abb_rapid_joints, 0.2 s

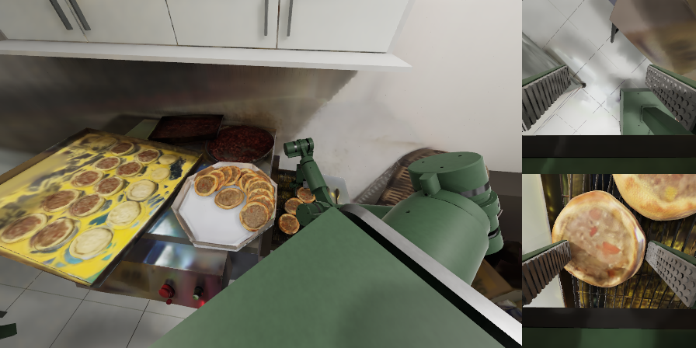R joints 138 -94 117 62 -29 -106 17, 458 -596 5, -6 -8 -99, 65 76 -10, 85. L joints -119 -82 109 -140 -22 147 -36, 446 430 268, 30 -2 -95, -1 -100 2, 85. Torso joints 337. Base. Head -36 45. Camera 99 -35 792, 57 -42 -71, -59 -81 0
T_ROB_R: MoveAbsJ [137.7,-94.5,116.6,62.5,-28.8,-106.4,17.2], vmax, fine, tool0;
T_ROB_R: g_MoveTo 85.2;
T_ROB_L: MoveAbsJ [-119.0,-82.5,109.3,-140.5,-22.0,146.7,-36.5], vmax, fine, tool0;
T_ROB_L: g_MoveTo 85.2;
Set_torso [336.8];
Set_base [0.0,0.0,0.0];
Set_head [-35.9,44.9];

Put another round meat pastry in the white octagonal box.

T_ROB_R: MoveAbsJ [137.4,-94.1,116.8,62.8,-28.6,-106.5,16.7], vmax, fine, tool0;
T_ROB_R: g_MoveTo 85.1;
Set_head [-35.7,44.9];
